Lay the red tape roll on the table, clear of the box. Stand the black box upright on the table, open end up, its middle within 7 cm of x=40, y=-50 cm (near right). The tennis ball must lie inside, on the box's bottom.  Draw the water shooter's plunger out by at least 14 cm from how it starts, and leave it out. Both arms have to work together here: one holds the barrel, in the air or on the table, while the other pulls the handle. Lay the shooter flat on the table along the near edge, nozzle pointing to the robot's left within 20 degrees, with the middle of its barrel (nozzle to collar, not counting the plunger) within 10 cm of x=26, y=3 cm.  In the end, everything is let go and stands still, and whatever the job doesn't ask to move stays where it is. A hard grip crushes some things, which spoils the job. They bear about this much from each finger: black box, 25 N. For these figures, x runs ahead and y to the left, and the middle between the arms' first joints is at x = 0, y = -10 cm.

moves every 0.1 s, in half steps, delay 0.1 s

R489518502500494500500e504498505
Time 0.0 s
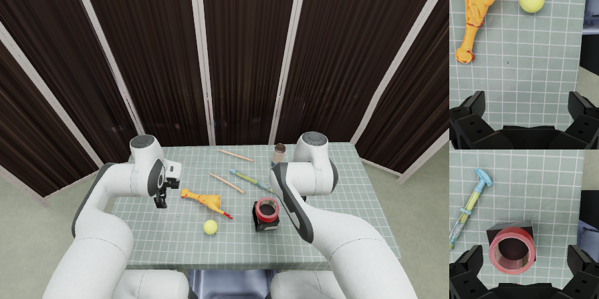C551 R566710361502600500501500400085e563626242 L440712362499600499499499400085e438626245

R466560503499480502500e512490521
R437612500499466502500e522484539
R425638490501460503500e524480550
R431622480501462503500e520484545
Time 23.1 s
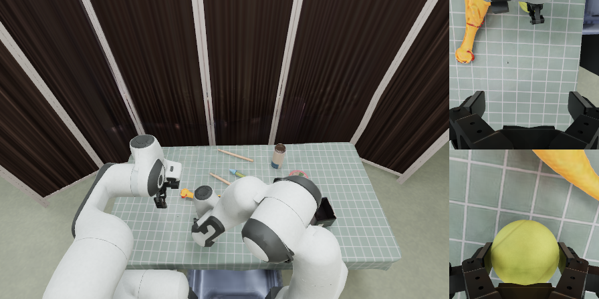C551 R479777357500600500599500512062e535629304 L440712362499600499499499400085e438626245

R505392496
R505408496
R505436496
R504480498
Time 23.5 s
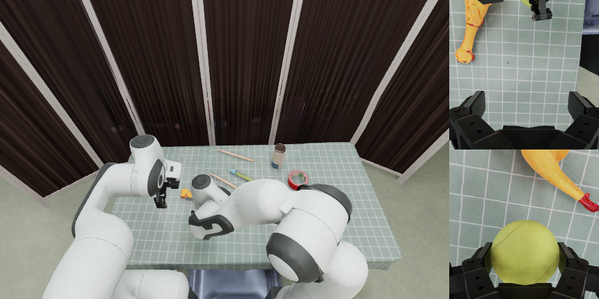C551 R479758357500600500599500512062e545622294 L440712362499600499499499400085e438626245

R500494500
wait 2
R507498505e503500499
R525498520500504500490e509498501
R551496542500510500490e515498503
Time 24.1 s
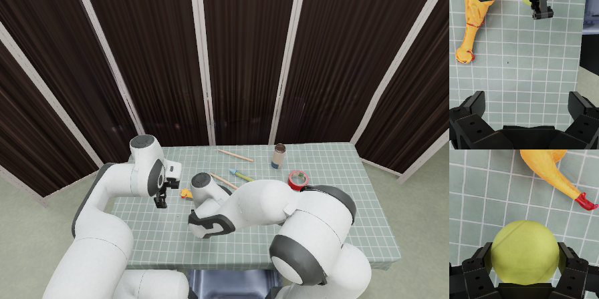C551 R480756358500600500599500512062e547622293 L440712362499600499499499400085e438626245

R579492559500514500490e524496504
R600490566500518500490e529494500
R621490571500522500490e534494499
R643490574500524500490e536494498
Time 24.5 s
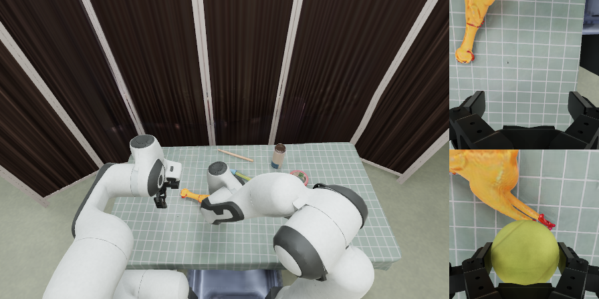C551 R497755370500600500600500499062e551621295 L440712362499600499499499400085e438626245

R659490568500526500490e537494496
R673488555500530500490e538494490
R683488541500530500490e537494484
R690488524500530500490e532494481
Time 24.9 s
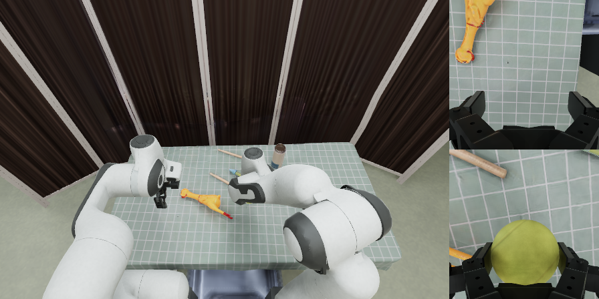C551 R531754384500600500597500477062e559620294 L440712362499600499499499400085e438626245

R690488506499532502490e527494478
R684490490499530502490e521496476
R672490475502528501490e517496475
R659492463502528501490e514496473
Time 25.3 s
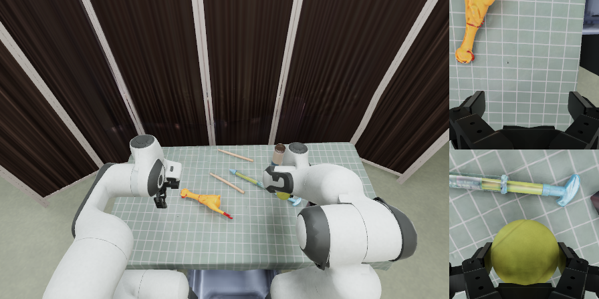C551 R571752385500600499589500454062e565619291 L440712362499600499499499400085e438626245

R641492454502526501490e511496474
R623492451500522500490e507498478
R602492451500518500490e504498481
R579494455500516500490e500498483
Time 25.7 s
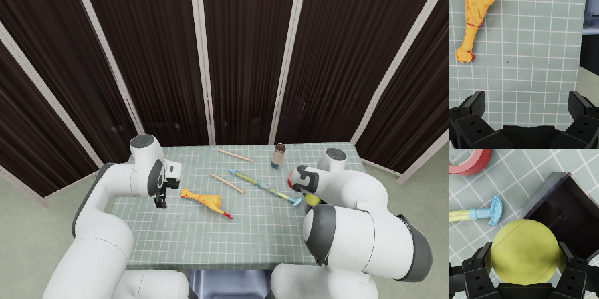C551 R601750376500600500579500438062e567619287 L440712362499600499499499400085e438626245

R554496464500512500490e499498487
R526498479e498500492
R506498492e498500496
R498498499
